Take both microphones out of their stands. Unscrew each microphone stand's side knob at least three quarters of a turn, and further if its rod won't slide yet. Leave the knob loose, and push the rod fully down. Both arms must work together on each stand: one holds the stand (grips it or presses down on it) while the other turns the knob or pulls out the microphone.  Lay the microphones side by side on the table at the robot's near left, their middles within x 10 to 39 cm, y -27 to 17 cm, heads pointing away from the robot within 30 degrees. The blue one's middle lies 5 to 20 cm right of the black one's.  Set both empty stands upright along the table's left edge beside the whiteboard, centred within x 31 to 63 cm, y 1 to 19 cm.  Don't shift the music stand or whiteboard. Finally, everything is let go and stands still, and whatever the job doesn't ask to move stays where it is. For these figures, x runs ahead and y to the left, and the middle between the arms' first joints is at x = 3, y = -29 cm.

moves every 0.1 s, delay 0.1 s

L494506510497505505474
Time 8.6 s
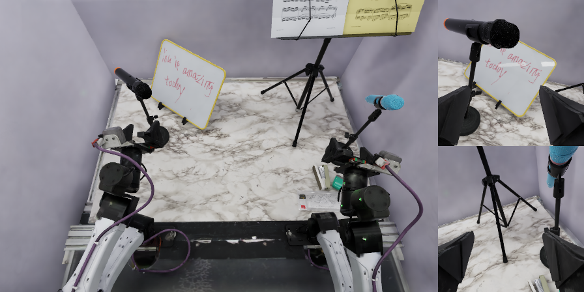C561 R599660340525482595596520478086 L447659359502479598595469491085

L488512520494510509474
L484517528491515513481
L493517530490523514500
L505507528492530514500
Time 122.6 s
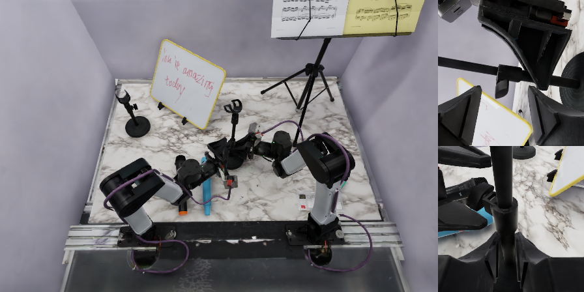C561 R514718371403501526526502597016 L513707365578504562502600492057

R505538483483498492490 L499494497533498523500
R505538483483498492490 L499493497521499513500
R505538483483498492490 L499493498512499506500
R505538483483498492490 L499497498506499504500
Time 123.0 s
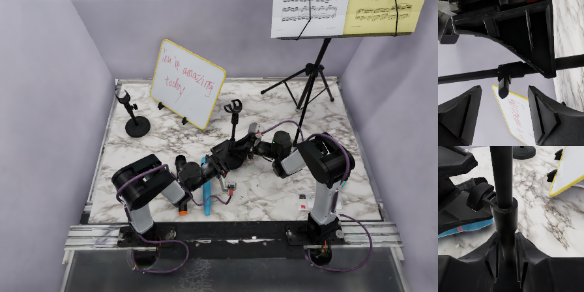C561 R514718371403501526526502597016 L513705365578500562485597518057

R505538483483498492490 L499501498503499503500
R505538483483498492490 L499504498501499503500
R505538483483498492490 L499504499
R505538483483498492490 L500503499
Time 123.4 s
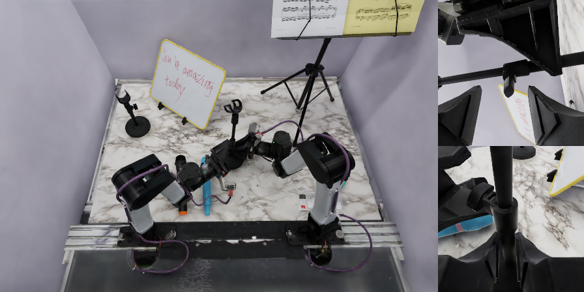C561 R514718371403501526526502597016 L513705364578500563483596521057

R505538483483498492490 L500502500
R505538483483498492490 L500502500
R505538483483498492490 L500502500
R505538483483498492490 L500502500
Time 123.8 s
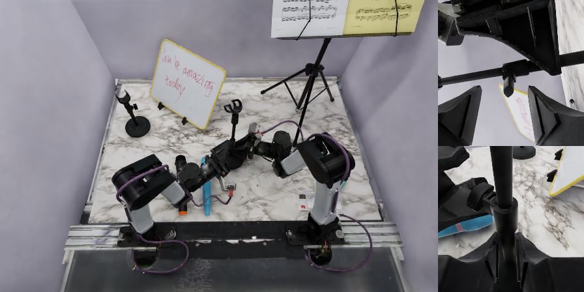C561 R514718371403501526526502597016 L513705364578500563483596521057

R505538483483498492490 L500502500
R505538483483498492490 L500502500
R505538483483498492490 L500502500
R505538483483498492490
R505538483483498492490
R505538483483498492490
R505538483483498492490
R505538483483498492490
R505538483483498492490
R505538483483498492490
R505538483483498492490
R505538483483498492490
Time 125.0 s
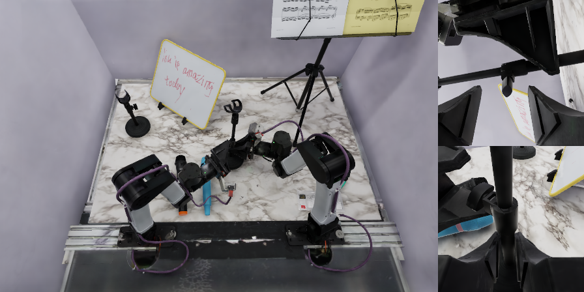C561 R514718371403501526526502597016 L513705364577501563482596520057

R505538483483498492490
R505538483483498492490 L500500500500500499460
R505538483483498492490 L500500500500500500460
R505538483483498492490 L500500500500500500460
R505538483483498492490 L500499500500500499480
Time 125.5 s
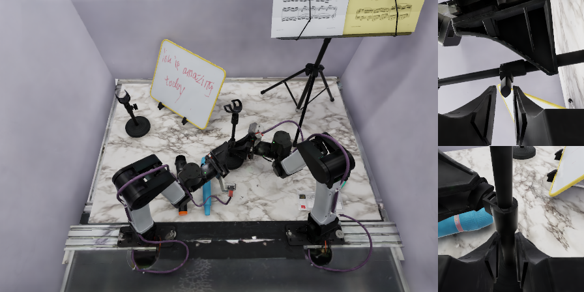C561 R514718371403501526526502597016 L513706364577502563481596520015

R505538483483498492490 L500497500501500499485
R505538483483498492490 L500496500501500499487
R505538483483498492490 L500497500501500499487
R505538483483498492490 L500497500501500499487
R505538483483498492490 L500497500483500484490
R505538483483498492490 L500497500465500469490
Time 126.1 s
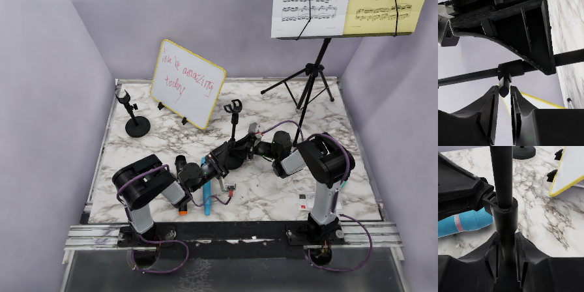C561 R514718371403501526526502597016 L513706364577502563483597518014

R505538483483498492490 L500497500448500456490
R505538483483498492490 L501498500438500450490
R505538484483498492490 L501499500433501447490
R506538485483499492490 L502500501431501446490
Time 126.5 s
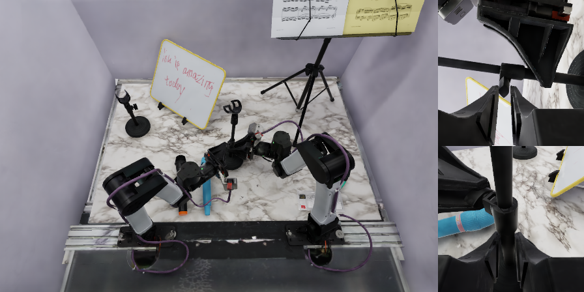C561 R513718370403501525525502597016 L512705364578501563523593471014

R506537486483499492490 L502498503442501455490
R506538486483499492490 L501495505453501464490
R506538486483499492490 L501497504451502463490
R506538486483499492490 L501497503444502458490
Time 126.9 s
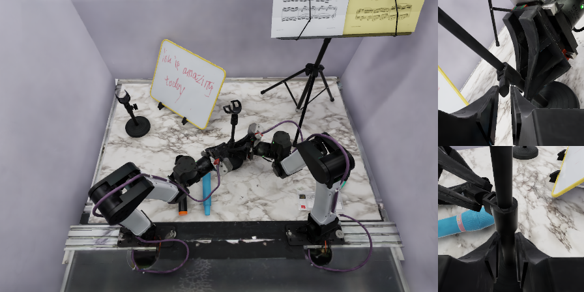C561 R513718370403501525525502597016 L512705365578501562553552433014

R506538486483499492490 L502497503437502452490
R507538486483499492490 L503498502433502449490
R507538486483499492490 L503498501431502447490
R507538486483499492490 L504498500431503446490
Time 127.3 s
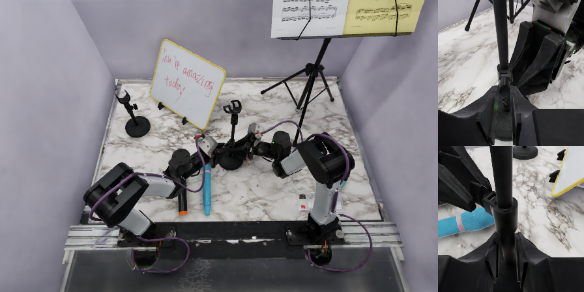C561 R513718370403501525525502597016 L511706365579502562561482423014

R506538486483499492490 L504498501442503454490
R506538486483499492490 L503499502454503464490
R507538486483499492490 L504498501471503477490
R507538486483499492490 L504498501483503487490
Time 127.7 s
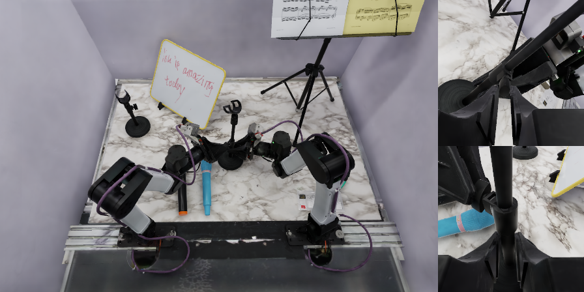C561 R513718370403501525525502597016 L511706366579501561543428446014

R507538486483499492490 L504498500491503494540
R507538486483499492490 L504498501495502497540
R506537486483499492490 L504498501497502499537
R507538486483499492490 L503498503499501499505
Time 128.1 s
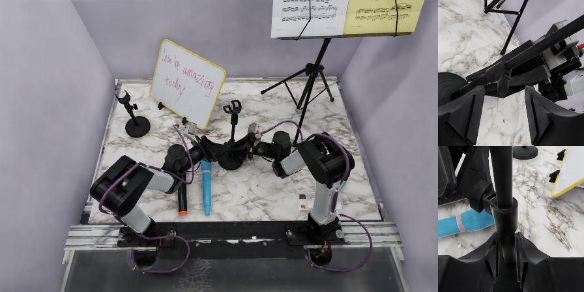C561 R513718370403501525525502597016 L511706365580501560539422451051

R507538486483499492490 L502498504
R506538486483499492490 L501498503
R506538486483499492490 L500498502
R507538486483499492490 L488498492
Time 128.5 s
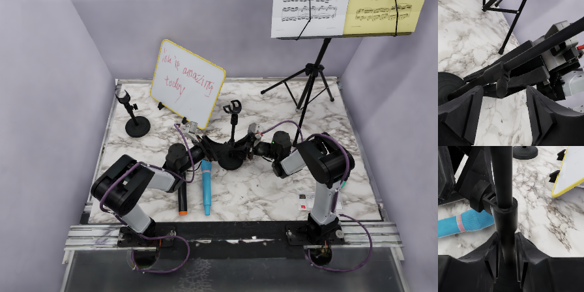C561 R513718370403501525525502597016 L512706365580502559538421451053

R507538486483499492490 L476499482
R507538486483499492490 L472499479
R506538486483499492490 L477479484506504504471
R506538486483499492490 L487459495511509508471
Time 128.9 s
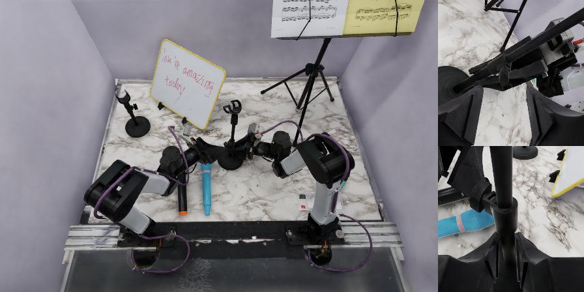C561 R513718370403501525525502597016 L506705362580501560538421451047

R507538486483499492490 L492444502516513512477
R507538486483499492490 L495437506519516514500
R507538486483499492490 L496446504518517517500
R507538486483499492490 L496458502515517519500
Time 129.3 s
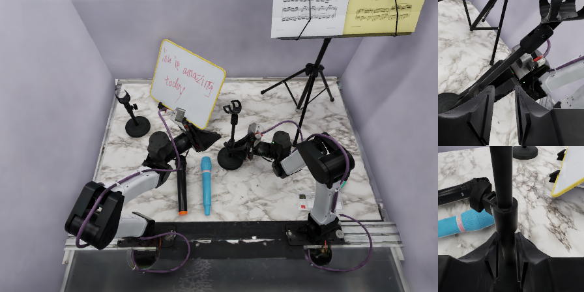C561 R513718370403501525525502597016 L504680367586493551536436431024

R506538486483499492490 L495461501514517520500
R507537486483499492490 L495456500515517519500
R507538486483499492490 L495453500517517518500
R507538486483499492490 L495455501517517518500
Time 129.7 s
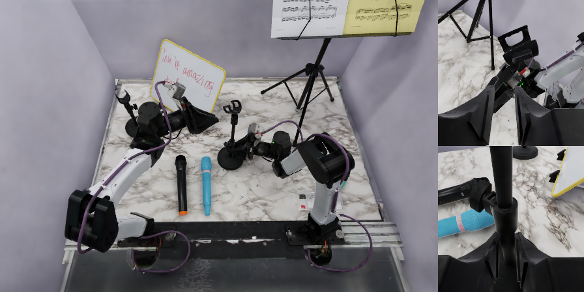C561 R513718370403501525525502597016 L502659370593498537532456416024

R507537486484499492490 L501467503515517518500
R507538486483499492490 L506475505513517518500
R507538486483499492490 L520489503513516518500
R507538486483499492490 L528500502512515517500
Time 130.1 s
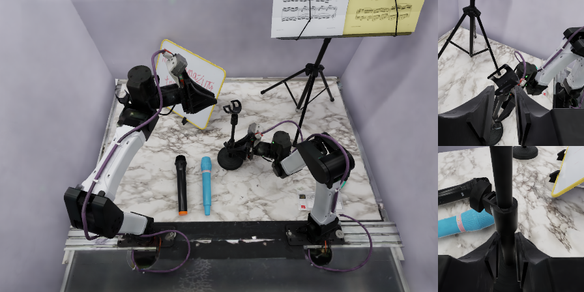C561 R513718370403501525525502597016 L503644373597503525525476406024

R506538486483499492490 L527510499509512514500
R506538486483499492490 L527517496506510512500
R507538486483499492490 L522518497505507509500
R507538486483499492490 L520514497505506508500
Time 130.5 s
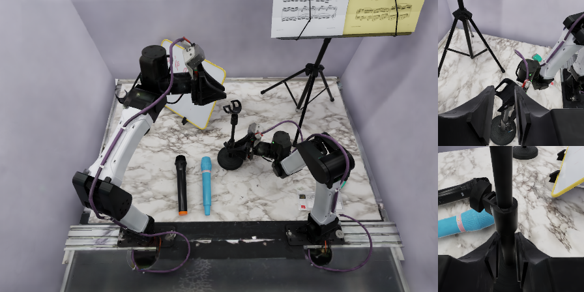C561 R513718370403501525525502597016 L511642374598512515516489402024

R507538486483499492490 L519511499506505506500
R506538486483499492490 L516508500505503505500
R506538486483499492490 L513509501504502505500
R507538486483499492490 L512508501504502505500
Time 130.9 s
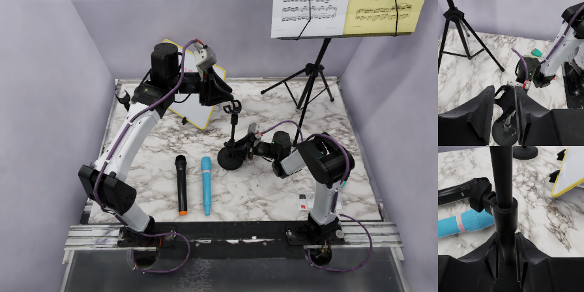C561 R513718370403501525525502597016 L516643373598516510511494401024

R507538486483499492490 L512507501504502504500
R507538486483499492490 L512508501504502504500
R506538486483499492490 L511508500503501504500
R506538486483499492490 L508507500502501503500
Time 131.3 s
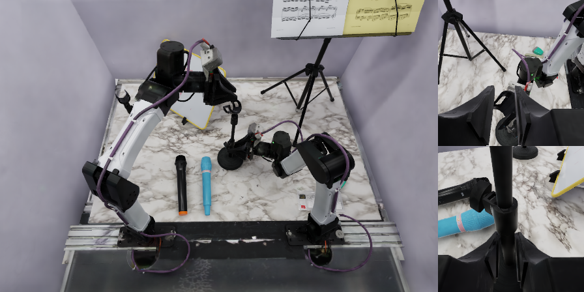C561 R513718370403501525525502597016 L519644374598518508509497400024

R507538486483499492490 L505506500502500503500
R507538486483499492490 L503506499
R506538486483499492490 L503506499
R506538486483499492490 L503506499
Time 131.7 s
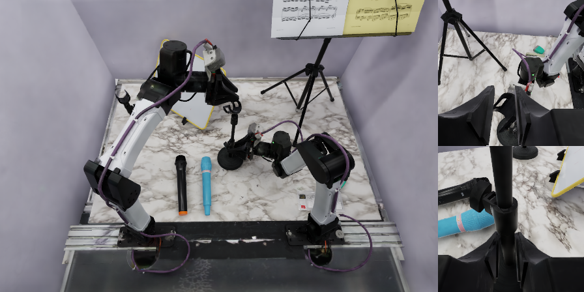C561 R513718370403501525525502597016 L520644374598519508509499400024

R507538486483499492490 L503505499
R507538486483499492490 L502504500
R506538486483499492490 L501503501
R506538486483499492490
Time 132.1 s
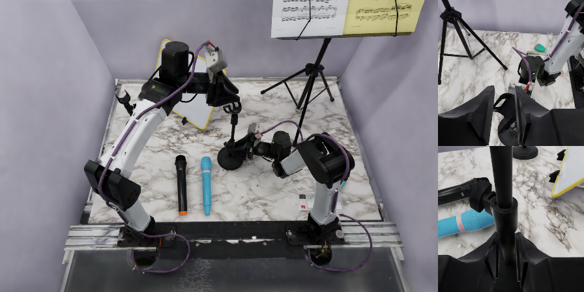C561 R513718370403501525525502597016 L521645374598520509509500400024

R507538486483499492490
R507538486483499492490
R507538486483499492490
R506537486484499492490
R507538486483499492490 L499509498499498499500
R507538486483499492490 L498519497499496499500
R507538486483499492490 L497531498495495502500
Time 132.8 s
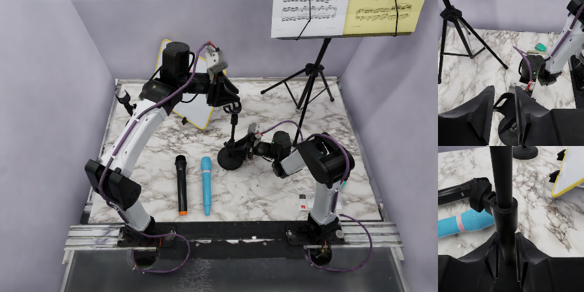C561 R513718370403501525525502597016 L521647374597521509509499400024

R506538486483499492490 L496532498493496503500
R507538486483499492490 L496531498490496505500
R507538486483499492490 L495544497484496508500
R507538486483499492490 L495557496483496508500
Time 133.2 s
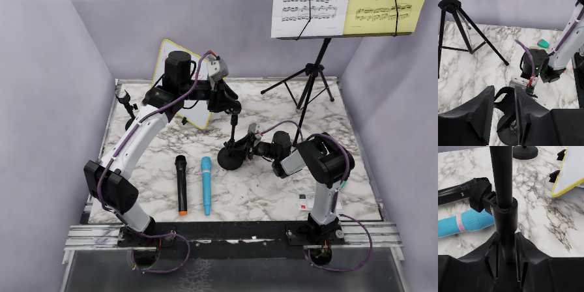C561 R513718370403501525525502597016 L521652374597521511511499401024

R507538486483499492490 L494568494482497509500
R506537486483499492490 L494575493483497508500
R507538486483499492490 L494576492483497508500
R507538486483499492490 L494576491484497508500
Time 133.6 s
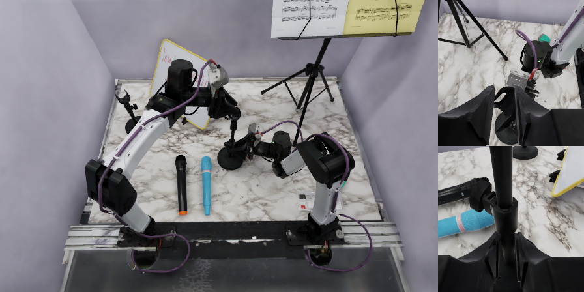C561 R513718370403501525525502597016 L521663374597523511512497401024

R507538486483499492490 L494575490484497508500
R506538486483499492490 L493572489484497507500
R507538486483499492490 L493567488484498507500
R507538486483499492490 L493562487484498507500
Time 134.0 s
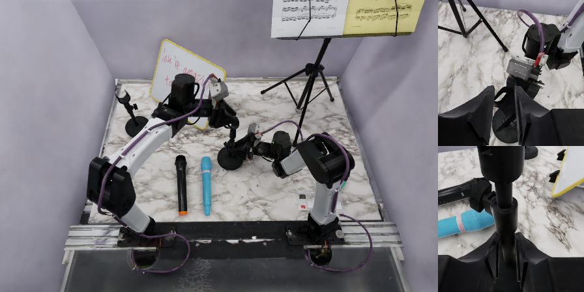C561 R513718370403501525525502597016 L520676374596524512513496401024

R507538486483499492490 L493551487484498507500
R507538486483499492490 L493549487484498507500
R507538486483499492490 L493548487484498507500
R507538486483499492490 L493550487484498507500
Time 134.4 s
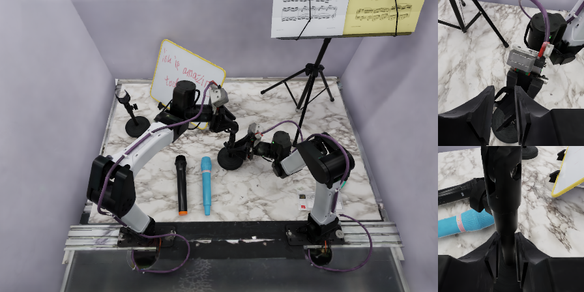C561 R513718370403501525525502597016 L520679374596524513514497401024

R506538486483499492490 L493552486483498508500
R507538486483499492490 L492555486482499508500
R507538486483499492490 L492558485481499509500
R506538486483499492490 L492561485480499509500
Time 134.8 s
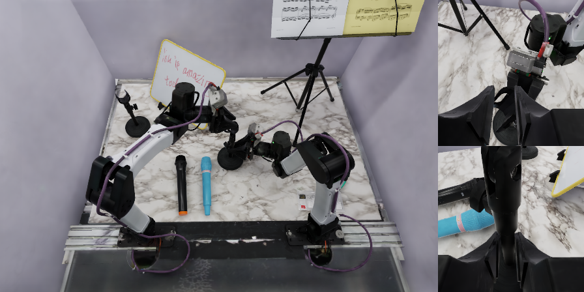C561 R513718370403501525525502597016 L520679374597521513513499401024

R507538486483499492490 L492562485479498510500
R507538486483499492490 L492562485479498511500
R507538486483499492490 L492562485478498511500
R507538486483499492490 L492562485477498511500
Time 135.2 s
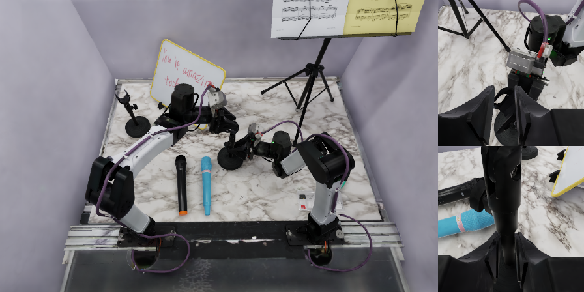C561 R513718370403501525525502597016 L520679374597520513513501401024

R506538486483499492490 L492562485477498511500
R506538486483499492490 L491562485477498512500
R507537486483499492490 L491562485477498512500
R507538486483499492490 L491562485477498512500
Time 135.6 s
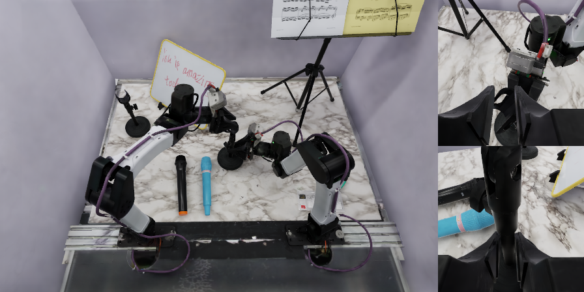C561 R513718370403501525525502597016 L520679374597520513513501401024

R507538486483499492490 L492562485477498512500
R506538486483499492490 L493547487481499510500
R506538486483499492490 L495532489484499508500
R507537486483499492490 L496518491488500506500
R507538486483499492490 L496503492491500504500
R507538486483499492490 L495489494495501501500
R507538486483500492490 L495476494499502499500
R507538486483500492490 L483470493500502498500
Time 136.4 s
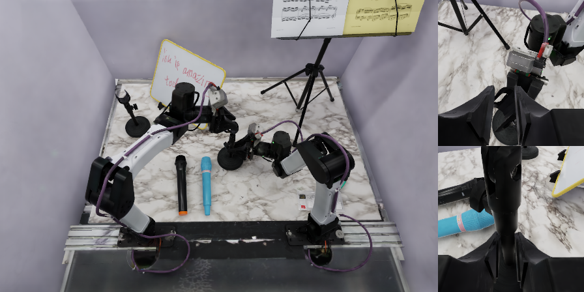C561 R513718370403501524524502597016 L520678373596523513514497401024

R507538486483500492490 L470465492502502497500
R507538486483500492490 L460465489502502497500
R505523489486500493490 L453465485504498496536
R504508492489500495490 L455465479504496496536
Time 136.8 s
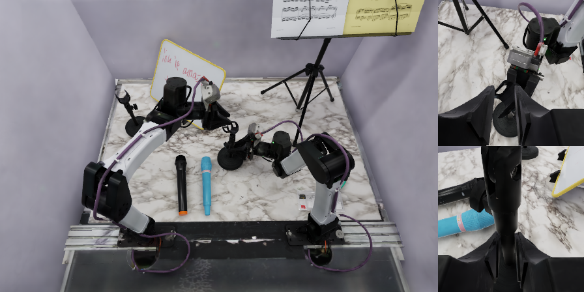C561 R513718370403501524524502597016 L513673373597522514515497401028

R503495494492500496490 L459469474504494496527
R502481496495500498490 L464479472501491496500
R501468498499500500490 L469488473499488496500
R499456502504500503490 L473494476497486495500
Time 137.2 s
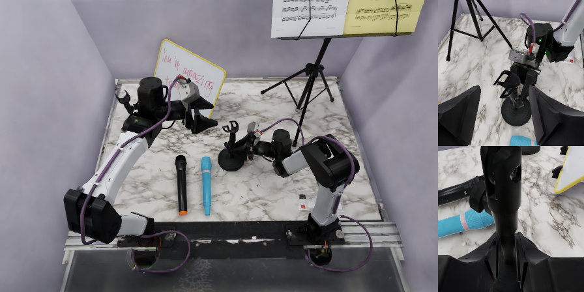C561 R514717369403506524525507597016 L501661366596516523522504403059

R496443505509500505490 L473492479497483495500
R494429509515500508490 L471488482498481494500
R492417511520500510490 L470485484499480494500
R492420512522500511490 L477491491498485495500
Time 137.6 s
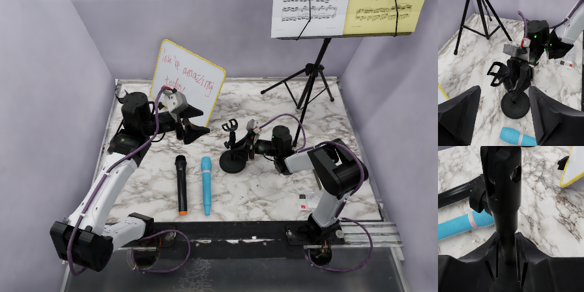C561 R514714368403510523524513596016 L494656358593511536535504407059

R493428511522501511490 L485499498497489497500
R486429510521502511490 L481502498495488497500
R477426510521503512490 L474501493494485496500
R478426510521503512490 L475500491495487496500
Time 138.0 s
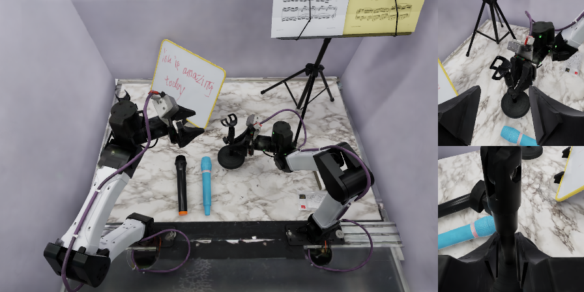C561 R511709369403509523524510596016 L489653356589509545545504411059

R485426511522503513490 L482498492497491497500
R486422513522504513490 L482498491496490496500
R491427513521504513490 L486506497494492497500
R492427512522503513490 L487508500494492498500
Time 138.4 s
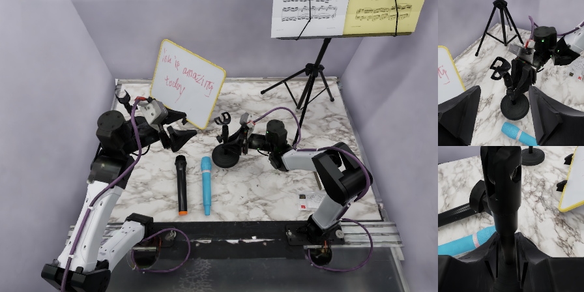C561 R506705369403508524525509596016 L484649353585505552551504414059

R481425510522504514490 L481501493496490497500
R484428509521504513490 L484502495496492497500
R485428509521504514490 L486503497496493497500
R478426509521504514490 L482499492496491496500
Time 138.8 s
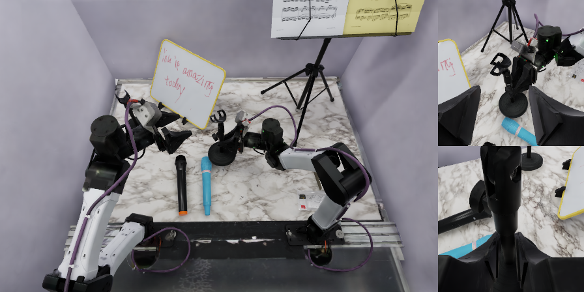C561 R502703369403507524525507597016 L480647350582503557556505418059

R485431512520505514490 L485502495496492497500
R473426513520506515490 L476497491496488496500
R479430512520505515490 L482497492497491496500
R483434512518505514490 L485497494497492497500
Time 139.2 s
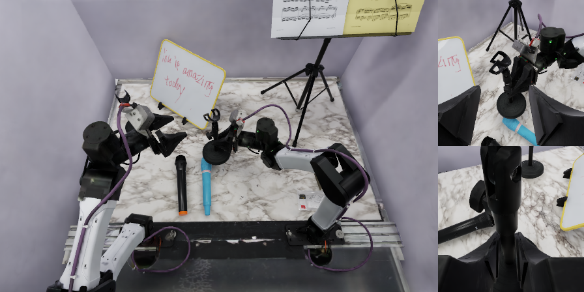C561 R496699369404505526527505596016 L475646348578503563563503422059

R477437513517506514490 L492499497497496497500
R467437514516507514490 L495502501496497498500
R470436514516506515490 L496501502497497498500
R465433512516506516490 L497500501498498498500
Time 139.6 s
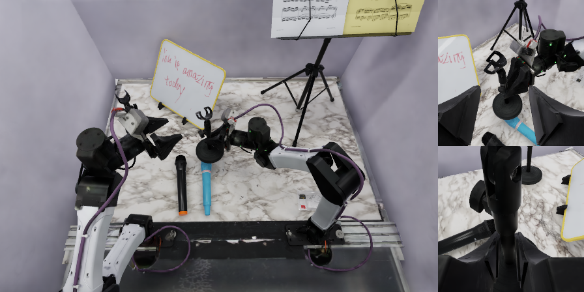C561 R488698370404506528529504596016 L474646346577502564564502423059

R478434512516506516490 L497499502498498498500
R471432515516507516490 L497498502498498498500
R478432513516506517490 L497499502499498498500
R470430513516506517490 L498498501
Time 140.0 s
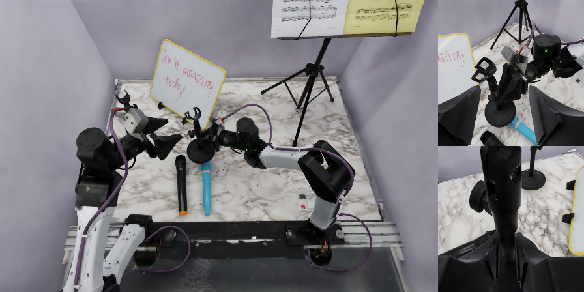C561 R480698370405507530531504595016 L474646346576503565565500424059

R478431511516506517490 L499498501
R470429512516506518490
R479429511516506518490
R485429512516505518490
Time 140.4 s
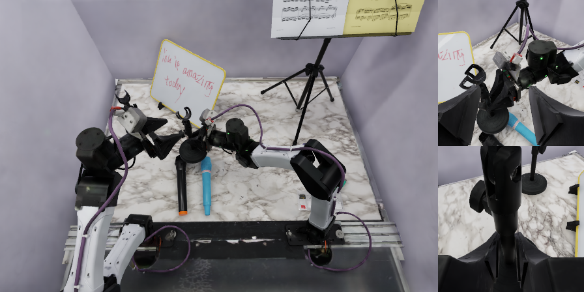C561 R473698371406507532532504595016 L473646347576503565565499424059

R494429511516504518490
R498428512516504518490
R498427512516504519490
R498426511516503519490
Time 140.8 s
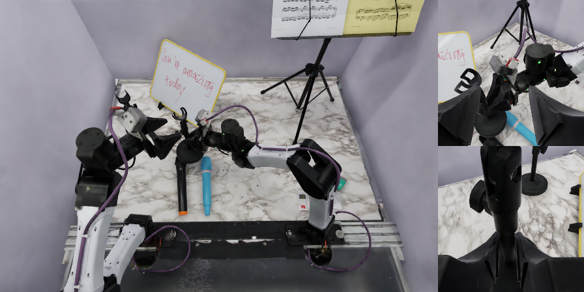C561 R472699371406508533534504594016 L473646347575503566566499425059

R498428510516503519490
R497435507515502517490
R484443504513503516490
R471452502511503514490
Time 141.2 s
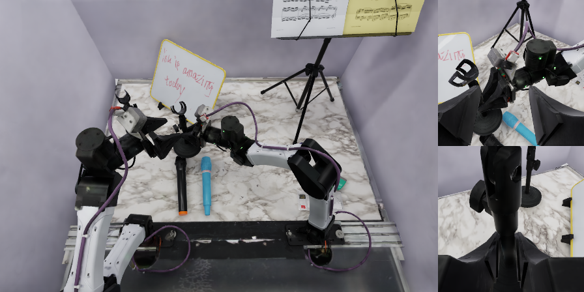C561 R470691374407501536536501593016 L473645347575502566566499425059

R458458500509503513490
R462473497507502510490
R461493497504502507490
R462505501501503504490
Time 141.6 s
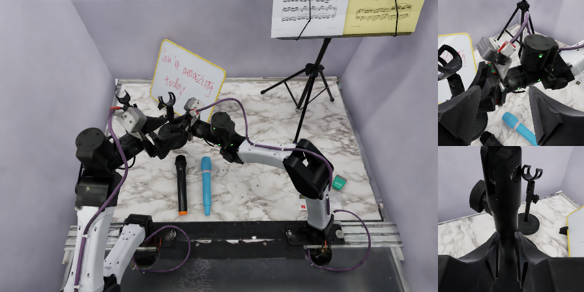C561 R459680373407490537537498593016 L473645347575502566566500425059

R456503505501505505490
R466498504502504505490
R465495500502504505490
R463494499502503505490
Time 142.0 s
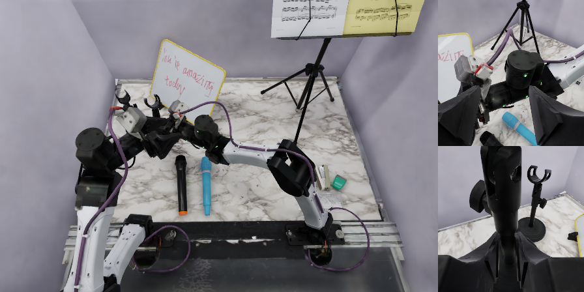C561 R447683374409491539540499592016 L473645347575502566566500425059

R456492501502504506490
R465494500502503506490
R465504498501503504490
R464510498500503503490
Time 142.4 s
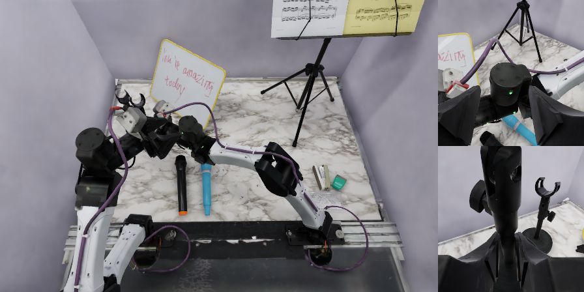C561 R436682374410489542542500591016 L473645347575502566566500425059

R460509501501504504490
R468521500501503504490
R477533498501502503490
R488530498501501503490
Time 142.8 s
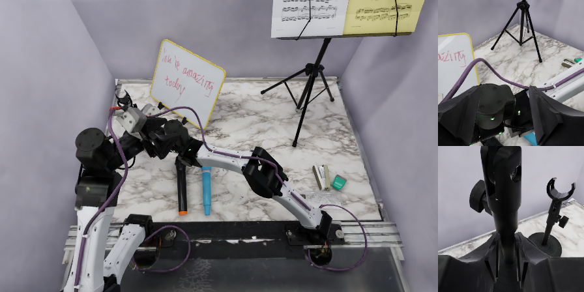C561 R425689375411490544544500590016 L473645347575502566566500425059

R493531501502501505490
R495525501503501507490
R497522500503500507490
R498525499503500506490
